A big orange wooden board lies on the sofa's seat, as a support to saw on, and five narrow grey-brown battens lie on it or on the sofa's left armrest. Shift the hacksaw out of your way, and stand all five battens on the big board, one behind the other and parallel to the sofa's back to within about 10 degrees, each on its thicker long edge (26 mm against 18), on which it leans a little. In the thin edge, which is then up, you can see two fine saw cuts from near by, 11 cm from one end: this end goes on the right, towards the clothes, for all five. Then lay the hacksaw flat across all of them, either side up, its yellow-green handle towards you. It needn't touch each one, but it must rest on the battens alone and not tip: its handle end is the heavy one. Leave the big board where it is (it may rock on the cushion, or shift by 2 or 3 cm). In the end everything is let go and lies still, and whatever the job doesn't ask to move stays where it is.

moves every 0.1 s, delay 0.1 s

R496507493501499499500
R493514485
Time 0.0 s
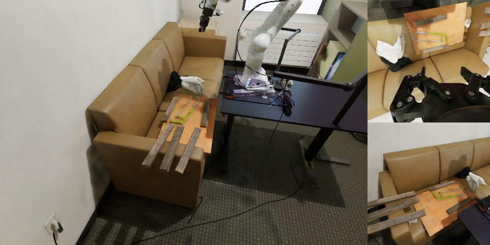C542 R534634643471593478466468412089e649544590

R488523476503498497500
R483529470504498497500
R483528472504499497500
R483529471504499497500
R483529472504499497500
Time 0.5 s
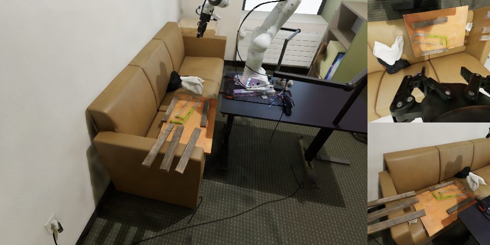C542 R530642634476595479468472410089e646543590

R483530471504499497500
R482531469504499497500
R481532468504500497500
R481532469504500497500
R481532469504499497500
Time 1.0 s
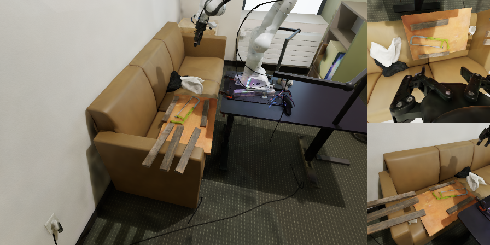C542 R525653622482597483469478408089e638542591

R481533469504499497500
R481532469504499497500
R480533468504500497500
R480533468504500497500
R480532469504499497500
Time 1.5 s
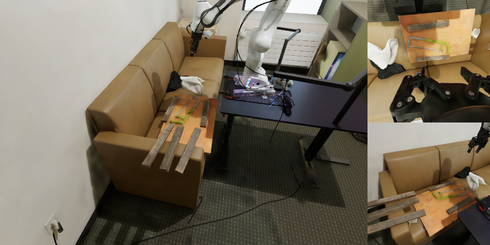C542 R519665610487598487471484406089e626541591

R479532469504499497500
R477531470504499497500
R476531471505499497500
R475531471505499497500
R475532470505499497500
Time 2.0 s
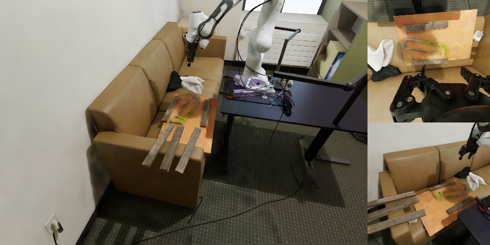C542 R514676597492599491472489405089e613542589

R475532470505499497500
R476531472504499497500
R477527475504499497500
R479523479503499498500
R481519483503500499500
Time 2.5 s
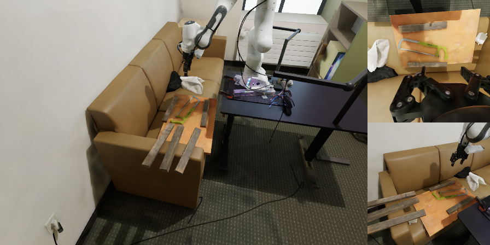C542 R508687586498600495474495404089e599545587

R484514488
R486511490502500500500
R488508492
R489506492
R490506492502500500500
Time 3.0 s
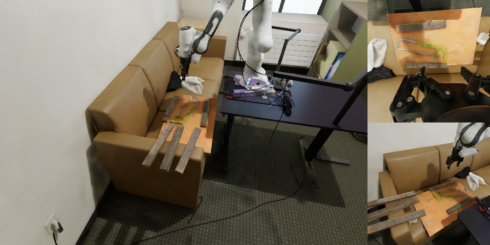C542 R505693581500600497475497403089e591548586

R490506492
R490506492
R491506493
R492504496
R493502498
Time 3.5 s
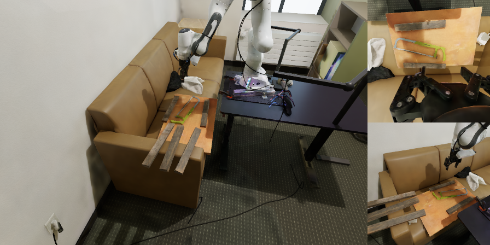C542 R503695579501600498475498403089e589550585

R494500499
R494499499
R495499499
R496499499
R497500499
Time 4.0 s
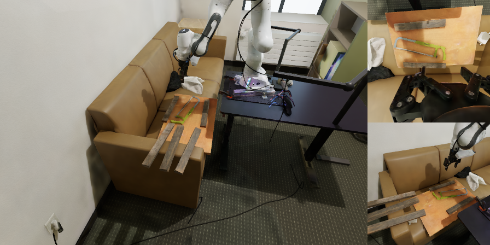C542 R502695579501600498475499403089e588550585

hold
hold
hold
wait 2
R501505501501504500500
R502510501501508500500
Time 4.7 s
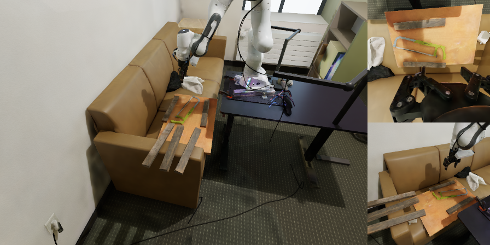C542 R502695578500600499474499403089e587550585

R503519502500513500500
R505526504500518500500
R506531506500522499493
R508534507500524499493
R508535506499526499492
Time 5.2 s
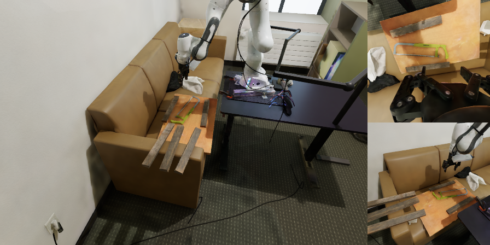C542 R502701578500600499459499409088e583553584

R508535505499527500500
R507535505499527500495
R507535506499527500500
R507535506499528500494
R507534507500528500500
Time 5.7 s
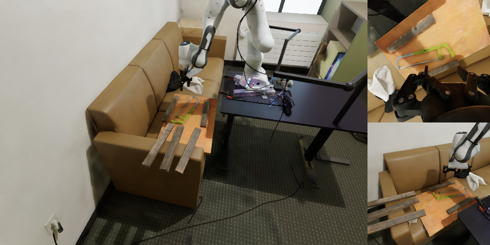C542 R504716579500600499429499429077e574559582

R506534507500528500494
R505534507500527500500
R504534506500527500495
R503535507500528500500
R503535507500528500494
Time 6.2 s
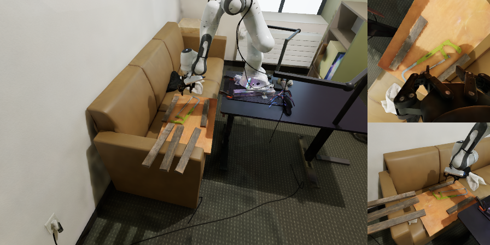C542 R507728581499600498410499457069e566567580

R503536507500528500500
R503536506500527500494
R503536504500527501500
R503536503499527501495
R503536503499528501500
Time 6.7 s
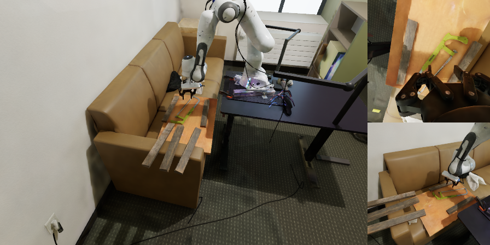C542 R509740583499600499401499487062e559575578

R503536504499528500495
R503536505499528500500
R502536505499528501494
R502537505499528501500
R502539505499525501495
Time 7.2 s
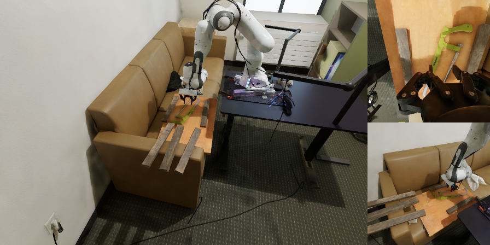C542 R511754584498600500403498524054e553588577

R502540505499522501500
R501530504498516501500
R500528503498511500500
R499524503498508500500
R498521502499506500500
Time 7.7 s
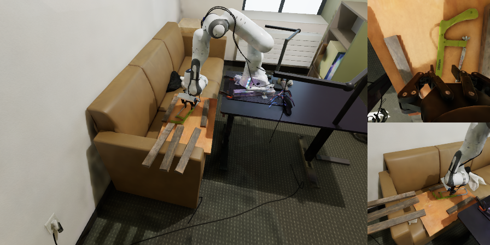C542 R512765584498600500409498542051e548598578

R498518501499505501500
R499514501499504501500
R499511501499503501500
R500510502499503500500
R500509502
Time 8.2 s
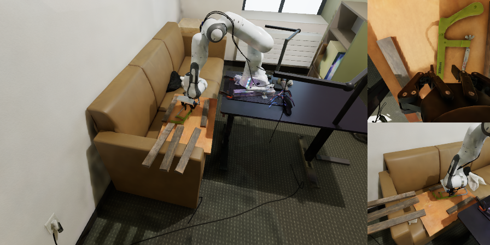C542 R512772584497600500411497546051e546605579

R500509502
R500510502
R501508502
R501505502
R501502502
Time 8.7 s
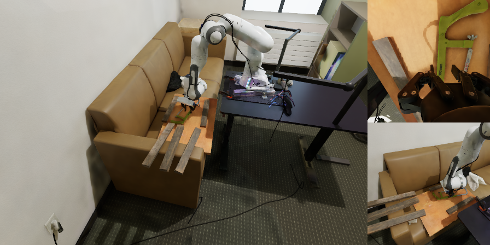C542 R512776584497600500411498546051e546608579

hold
hold
hold
hold
hold
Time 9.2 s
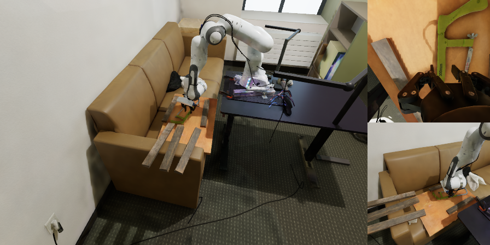C542 R512776585497600500413498549051e545609580

hold
hold
hold
hold
hold
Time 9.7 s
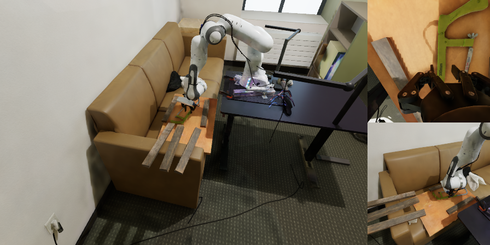C542 R512776585497600499412498548051e545609581

hold
R499505500
R498510501
R498510501
R498514501
R499516501
R499516501
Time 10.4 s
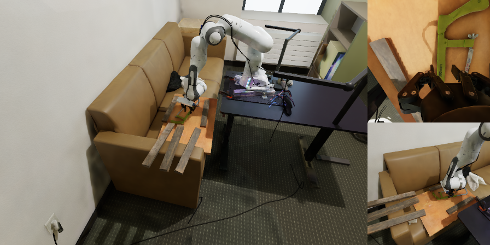C542 R511778585497600499412498548051e545610581

R499516501
R499516501
R499515500
R499512501
R499510501
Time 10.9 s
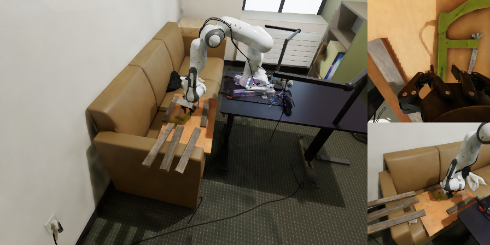C542 R511782585497600499412498548051e545614581

R499509501
R499507501
R499506501
R500505501
R500505501
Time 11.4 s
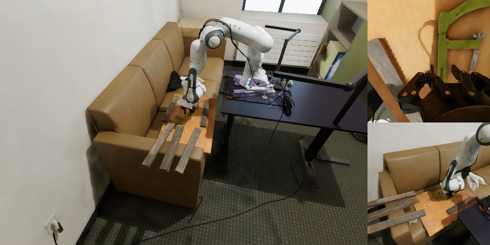C542 R511783585497600499412498548051e545615581

R500504501500499500460
R500503501500499500460
R500502501500499500462
R500501501500499501472
R500500501500500500481
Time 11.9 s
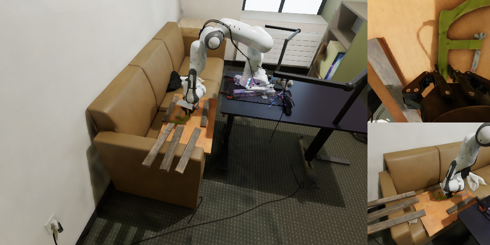C542 R511784585497600499412498548028e545617581

R501500500500500500484
R501500500500500500484
R501500500500500500484
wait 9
R501494500
R501488500
R501479500
R501470499
R500460496500497500490
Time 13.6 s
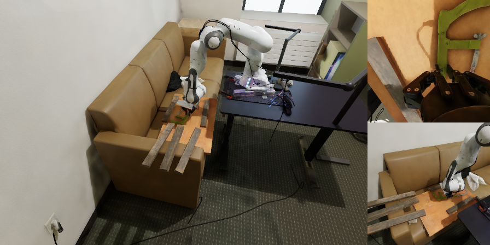C542 R511784585497600499412498547026e544617581

R498452493500494500490
R497454487500487500490
R498458481500482500490
R499468475500478499490
R501475473500476498490
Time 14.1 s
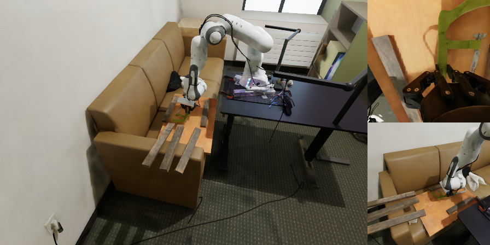C542 R510776582496600499407497536026e546609580

R501481472501474498490
R500483473501473498490
R499484475501473498490
R498484477501473498490
R497484478501473498490
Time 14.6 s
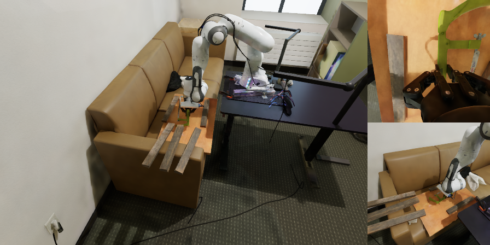C542 R511774571497600497400497504026e547607574

R496483478502473498490
R496483477502473498490
R494484476502473498490
R493484475502473498490
R492484476502473498490
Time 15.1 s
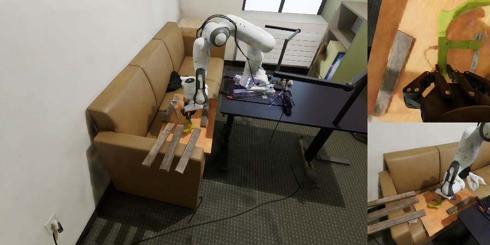C542 R511774562498600497405497469026e548607568

R492485476502473498490
R492485477502473498490
R492485477502473499490
R492486477502473499490
R492486477503473499490
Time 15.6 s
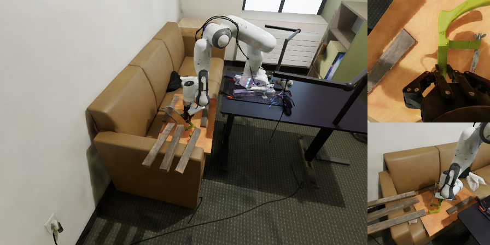C542 R511774552499600497421497439026e549607563

R492487477503473499490
R491487476503473499490
R491488476503473499490
R491488477503473499490
R491489477503473500490
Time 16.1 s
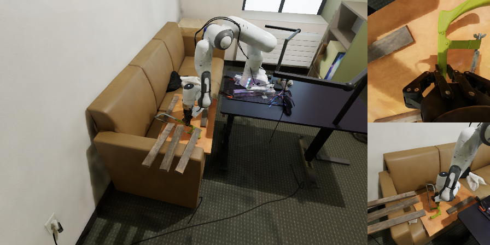C542 R510773543500600497446497416026e551607558

R491493479503474500490
R491497480504476500490
R491507485504481500490
R490514489504486500490
R490513494503491500490
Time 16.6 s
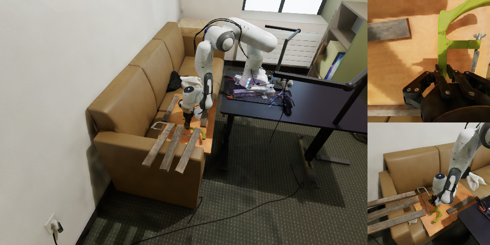C542 R510774535500600498473498404026e552609555

R490514498503494500490
R489512500503497500490
R488509499503498500490
R488507499503498500490
R489502498503498500490
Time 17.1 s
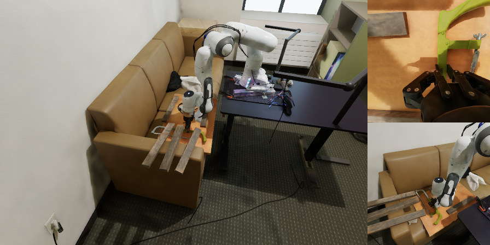C542 R511781534501600498478498402026e552615554

R489500499
R490500499
R490500499
R491500499
R491501499
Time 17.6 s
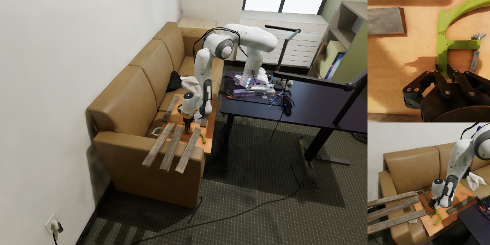C542 R510785534501600498479498402026e552619554

R491501499
R491501499
R491501499
R491501499
R491501499
R491501499
R491501499
R491501499
R491501499502499501518
R491501499502499501518
R491501499502499501518
R492500500503499500511
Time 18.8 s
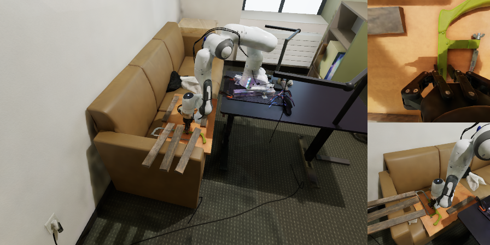C542 R510785534501600498479498402038e552619554

R494499501
R497499501
hold
hold
R502499501
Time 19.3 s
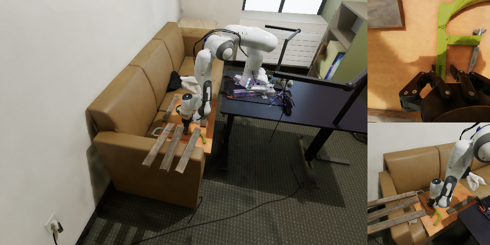C542 R507785533500600501481501402044e552620552

R502499501
hold
hold
R501498500
R501497500
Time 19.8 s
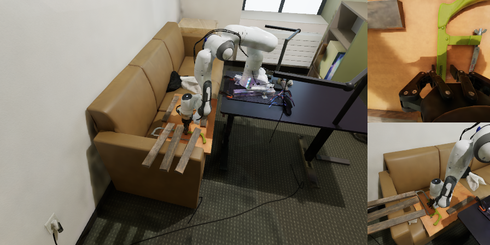C542 R508785534501600501480501402044e553620552

R501490500
R501483500
R501474500
R502466500
R503453499500503499500
R505444497500506499500
R505435493500511498505
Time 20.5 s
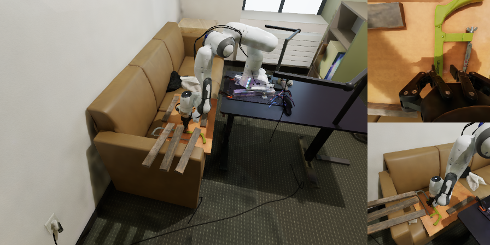C542 R506778533500600500478500402044e553613552

R505429489500516497505
R505427485500521496508
R505426484500524496505
R505428483500525496509
R504429484500526496505
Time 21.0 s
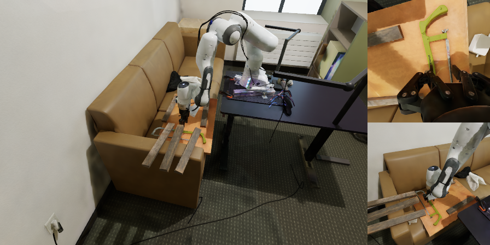C542 R504756526503600499457500410055e559595551

R503431485500526496508
R503432485500527496500
R502434485499527497507
R501436484499527497500
R499444478499527497506
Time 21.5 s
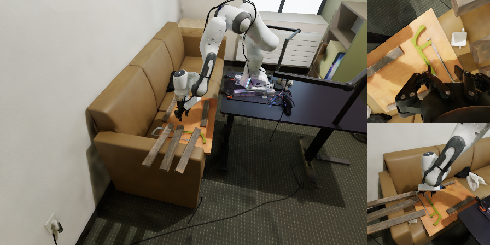C542 R502734518507600496433501426064e567581550

R497452473499527497500
R494466466499525498500
R490478462499524498500
R489488467499520498500
R486494466499519499500
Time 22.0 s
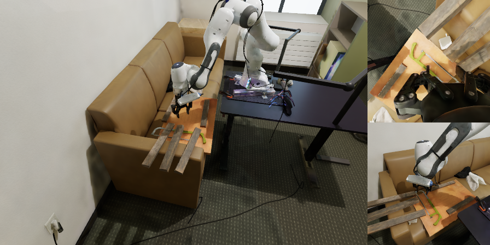C542 R501716503508599490412503453070e574573548

R482499464499519499500
R481502465499518499500
R480503462499519499500
R479503460499520499500
R479503463500518499500
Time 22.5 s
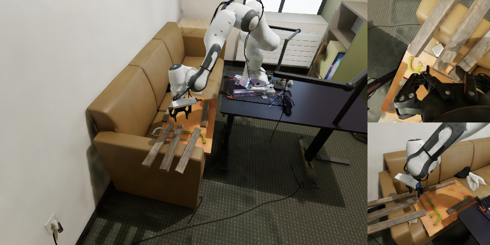C542 R497714489507599486403503474070e574577544

R478502461499518499500
R477502459499519500500
R478502462499518500500
R478503461499519500500
R478503459499520500500
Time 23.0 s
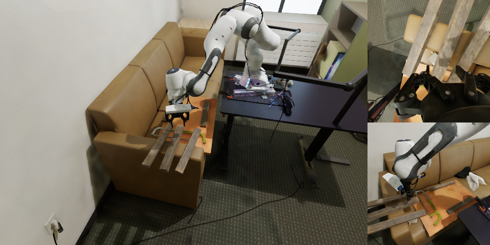C542 R493712473505598482400504496070e574584538

R478503463499519500500
R478508463499518500500
R478512466499517500500
R480514474499514500500
R482519482500510500500
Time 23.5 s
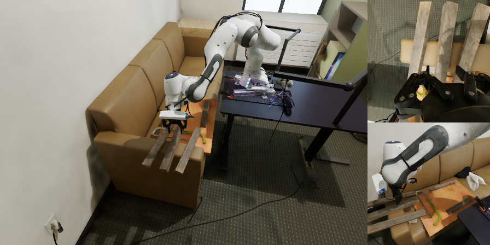C542 R489712459502598479401505516070e573592533

R484522489500508501500
R485522493500506501500
R486520496500506501500
R487517498500504501500
R488514500500504501500
